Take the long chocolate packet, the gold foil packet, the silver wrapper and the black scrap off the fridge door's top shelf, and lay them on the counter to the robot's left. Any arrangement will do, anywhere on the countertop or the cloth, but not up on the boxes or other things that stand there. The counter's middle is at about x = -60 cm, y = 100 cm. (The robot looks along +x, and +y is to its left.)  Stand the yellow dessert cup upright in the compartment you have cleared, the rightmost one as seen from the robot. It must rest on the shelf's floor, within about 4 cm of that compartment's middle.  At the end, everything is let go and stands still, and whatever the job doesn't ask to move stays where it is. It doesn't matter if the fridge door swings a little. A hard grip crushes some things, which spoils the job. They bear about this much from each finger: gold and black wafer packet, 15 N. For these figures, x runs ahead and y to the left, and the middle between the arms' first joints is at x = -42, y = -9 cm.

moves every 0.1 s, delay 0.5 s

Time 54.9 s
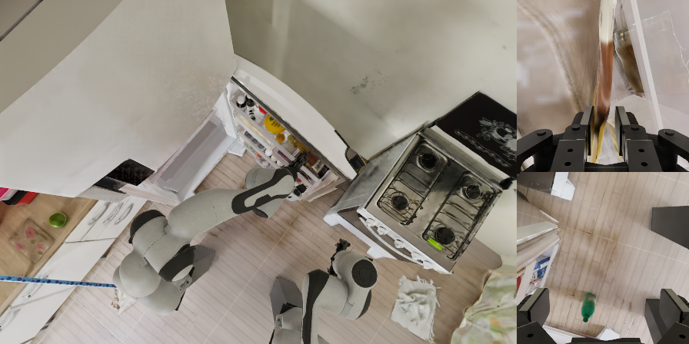C580 R570791218500600503465503406085e531709104 L546804321553543574450586486018e432719233

L517507500495501500500
L518508500494501500500
L517508501495502500500
L515507502497503500500
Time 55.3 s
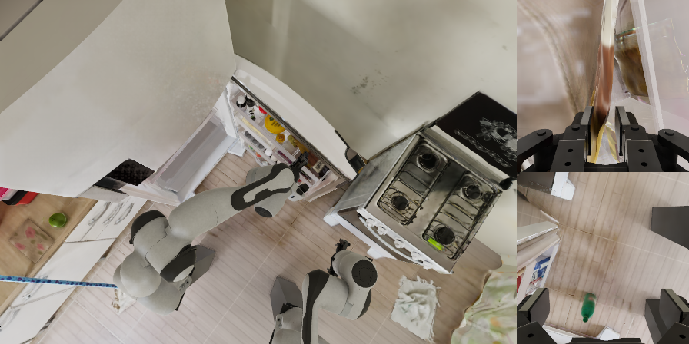C580 R570791218500600503465503406085e531709104 L547804320550547573450584480018e433719233

L513506503498503500500
L512506504498503500500
L511505504498503500500
L511505504498504500500
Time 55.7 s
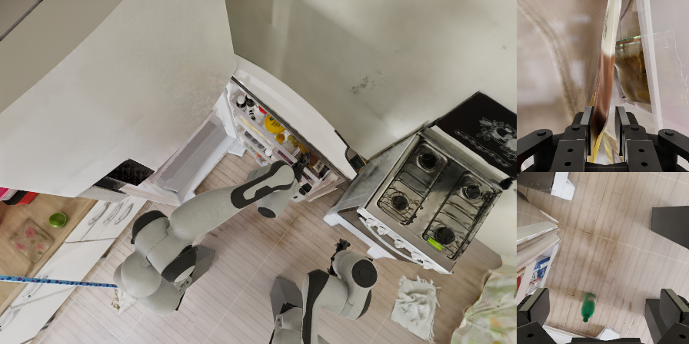C580 R570791218500600503465503406085e531709104 L549804319548550572451584475018e433719233

L510504503499503500500
L507504503
L505502501
L503500500
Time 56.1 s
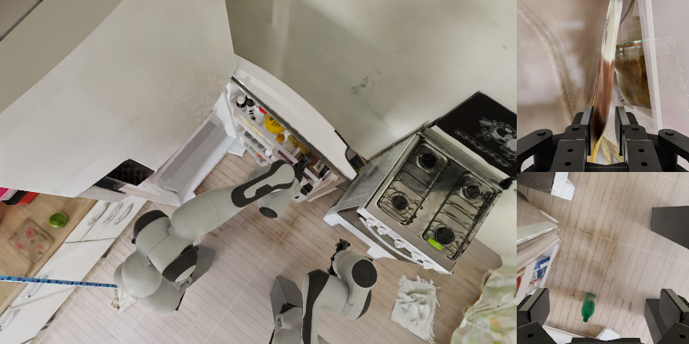C580 R570791218500600503465503406085e531709104 L549805319548550572451583475018e434720233

L501498499
L500498498
L499498498
L498499498
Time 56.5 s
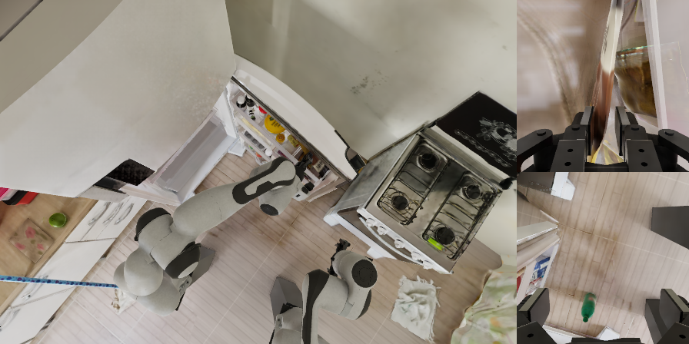C580 R570791218500600503465503406085e531709104 L552806320550551570450583475018e435722235

L498499499
L498499499
L498499499
L498499499
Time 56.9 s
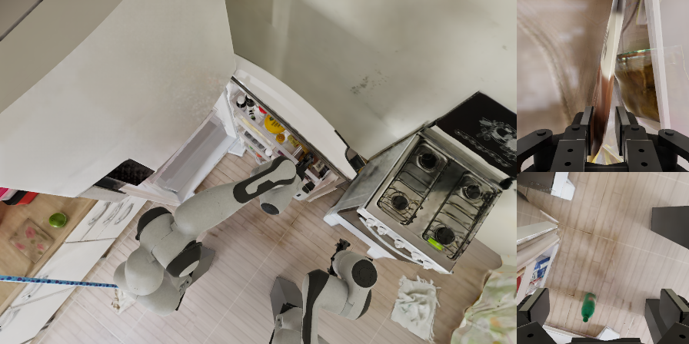C580 R570791218500600503465503406085e531709104 L553806320551551570450583475018e435722235

L498499499
L497499499
L497499499
L497499500
L497499500
L497499500
L497499500
L497500500
L497500500
L498500500
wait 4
L500500500501502502500
L501500501503503504500
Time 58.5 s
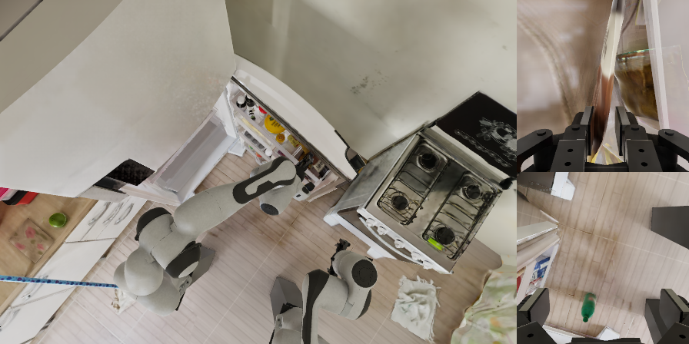C580 R570791218500600503465503406085e531709104 L552806320550551570450583475018e435722235

L501500501505505506500
L501500501506506508500
L501500501506506508500
L501500501506507509500
L501500501505505507500
L501500501503504504500
L501500501502502503500
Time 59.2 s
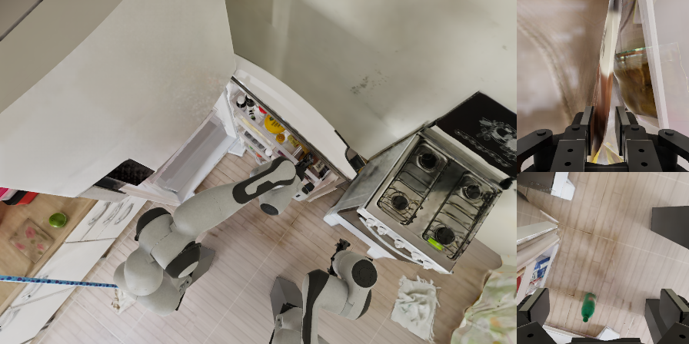C580 R570791218500600503465503406085e531709104 L552806320550551570446582479018e435722235

L501500500502502502500
L501500501501502502493
L501500501501502502493
L501500500501501501495
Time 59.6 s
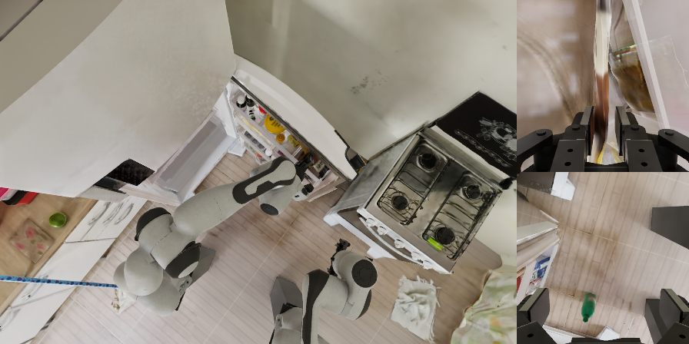C580 R570791218500600503465503406085e531709104 L552805320550551570441579484018e435722235

hold
L502500499
L502500499
hold
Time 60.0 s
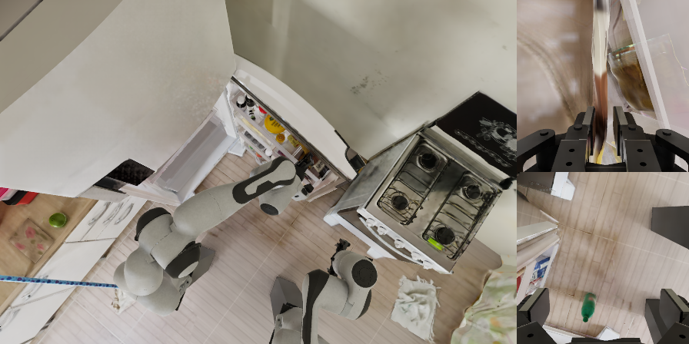C580 R570791218500600503465503406085e531709104 L552805320550551570440579486011e435722235

hold
hold
hold
hold
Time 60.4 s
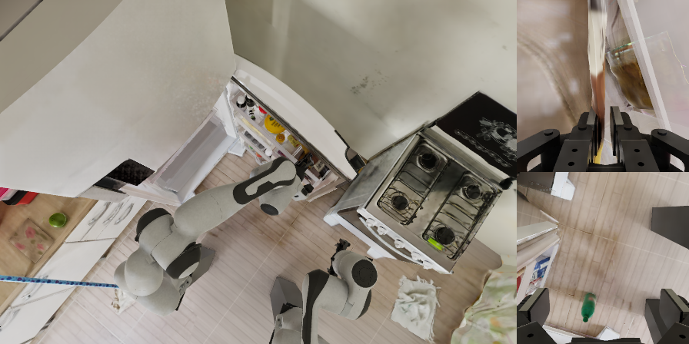C580 R570791218500600503465503406085e531709104 L552805320550551570439578487010e435722235

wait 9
L500498501
L500496501
L499493500
L499491500
L498490500
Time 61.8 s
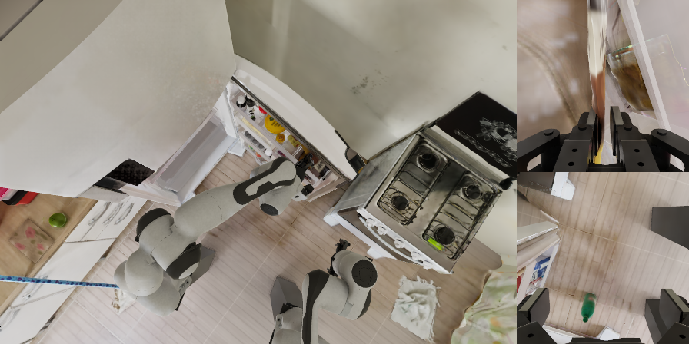C580 R570791218500600503465503406085e531709104 L552805320551551570440579486010e435722234

L497489500499499499500
L495489500498497496500
L493489500497495494500
L492489500496494493500
L490490500496494492500
L489489500496494492500
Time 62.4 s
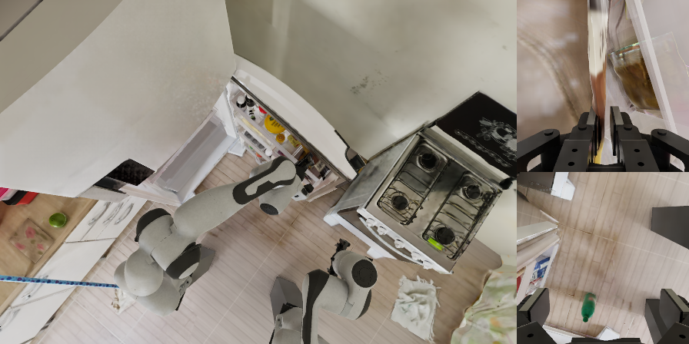C580 R570791218500600503465503406085e531709104 L552804320551551570440579486010e435721234

L489489499496493491500
L489488497496493491500
L489488496496494491500
L488488493497494491500
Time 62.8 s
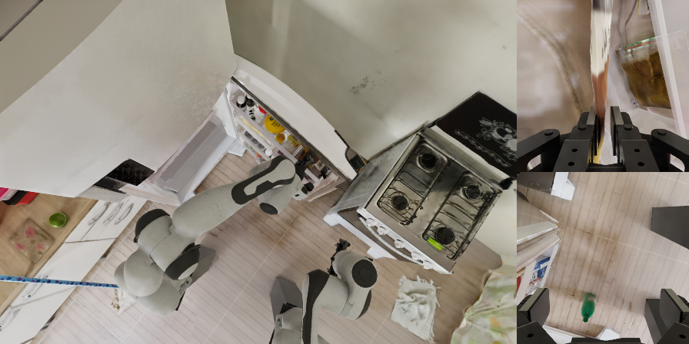C580 R570791218500600503465503406085e531709104 L551802321551550570446582481010e434721234

L488487491497494492500
L487487489497494492500
L486487488497493492500
L483486486497492491500
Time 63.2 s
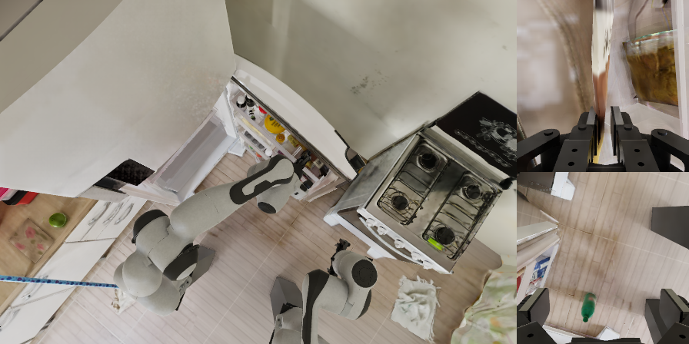C580 R570791218500600503465503406085e531709104 L549801322551549571455585473010e433720233

L481486485497491490500
L483489488499493493500
L486491491501495496500
L488495495502496499500
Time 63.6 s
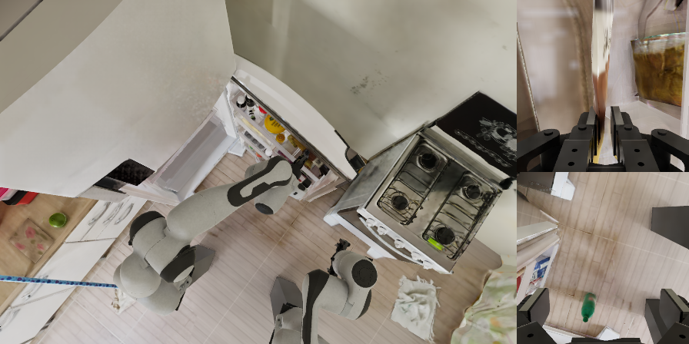C580 R570791218500600503465503406085e531709104 L547798321551548571464587467010e431718232

L490497497502497500500
L490499498503497501500
L490499498503498501500
L491499498502498501500
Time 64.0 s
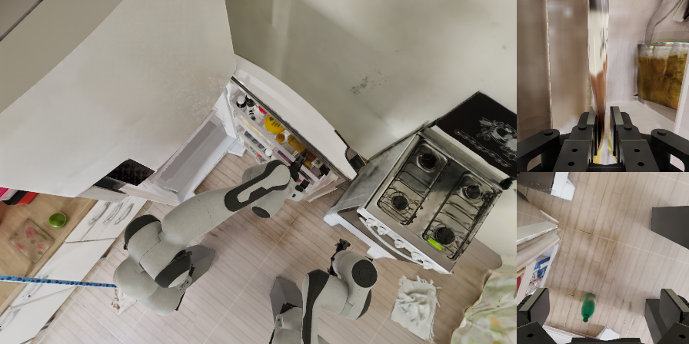C580 R570791218500600503465503406085e531709104 L545796318552547571474588461010e429716229

L494498498
L496498499
hold
hold
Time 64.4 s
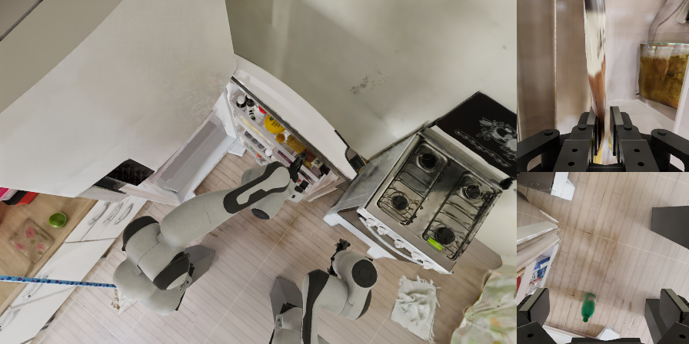C580 R570791218500600503465503406085e531709104 L544795318551546573475589461010e429715228

hold
L502501501
L502501501
L502501501
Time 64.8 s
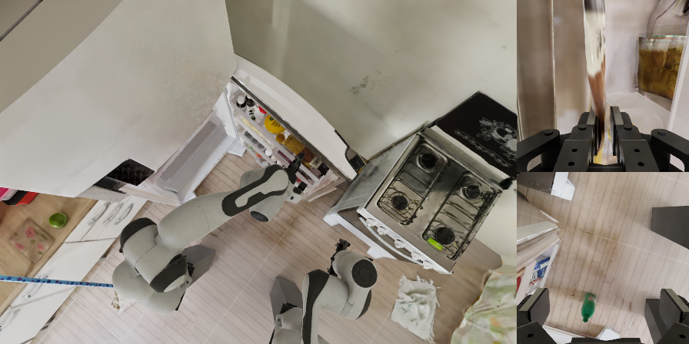C580 R570791218500600503465503406085e531709104 L542795317550545574474589462010e428714227

L502501501
L502501501
L502501501
L502501501
L488501495497495501500
L474500489495490502500
L461499483494486504500
L451496479494485506500
L445493476494484507500
L443491474494484507500
L442491474495484506500
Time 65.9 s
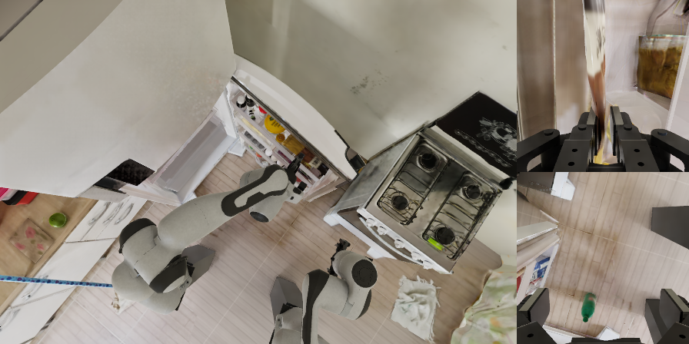C580 R570791218500600503465503406085e531709104 L541795316547548574477588458010e427712225

L443491473495485506500
L443492473494485505500
L445492473494486505500
L446491473494487504500
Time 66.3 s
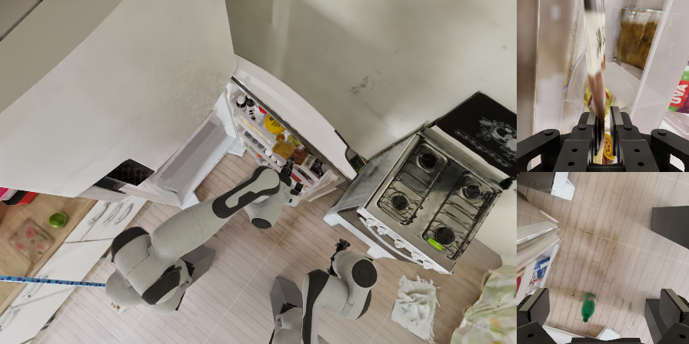C580 R570791218500600503465503406085e531709104 L530796312533556576482583447010e423708218

L447490472494487504500
L448489472494487503500
L449489472494488503500
L450488472495488502500
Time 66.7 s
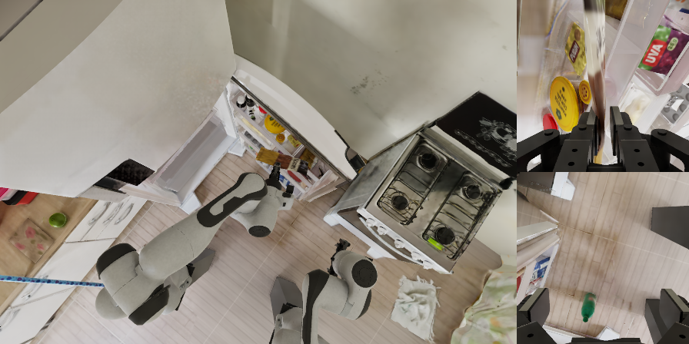C580 R570791218500600503465503406085e531709104 L515795305517563576489578438010e417704207

L451488473495489502500
L451488473495489501500
L451488473494490500500
L452487473494491500500
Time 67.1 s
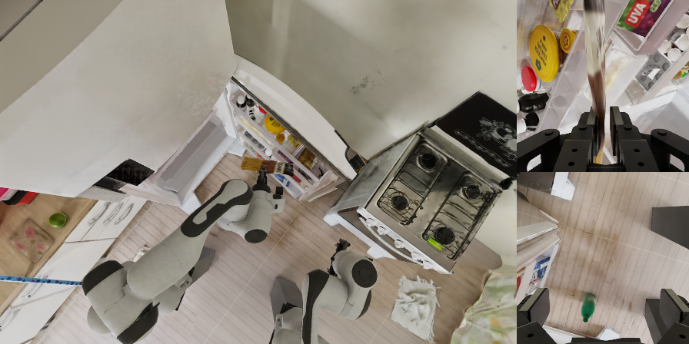C580 R570791218500600503465503406085e531709104 L501794299504569572498572431010e411702196

L452487473494491499500
L452486473495492499500
L454487473495492498500
L454487473495493498500
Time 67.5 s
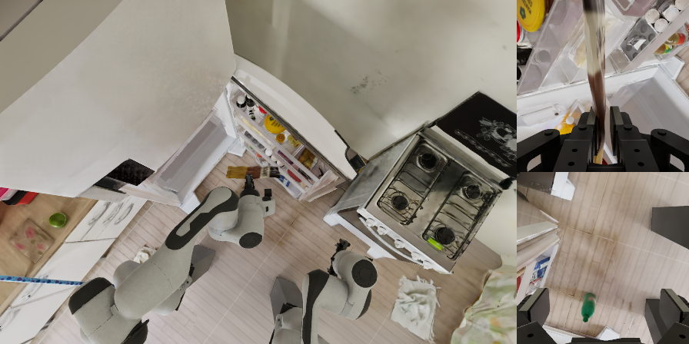C580 R570791218500600503465503406085e531709104 L487793292493574567507568427010e405701186

L455487473495493498500
L456487473495494498500
L456487473495495497500
L456487472495495497500
